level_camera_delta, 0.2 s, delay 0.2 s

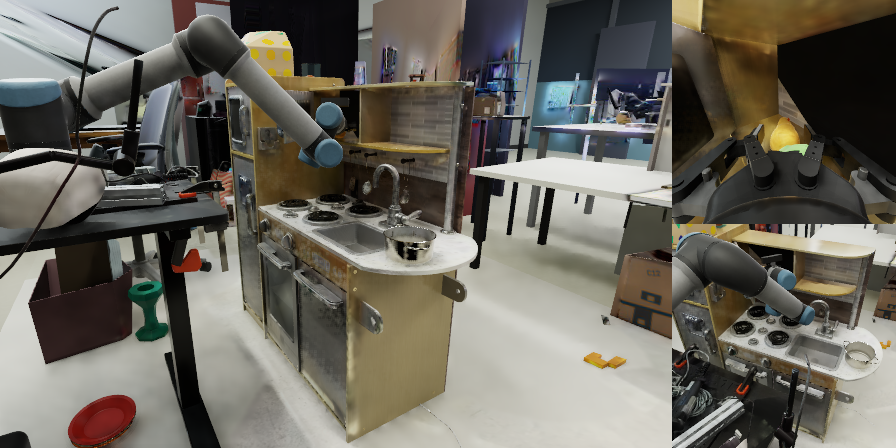R 12 92 1464, 12 20 97, 99 0 -12, 62. Camera 437, 0 30 95, 100 0 0

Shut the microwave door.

R490464443515503498499
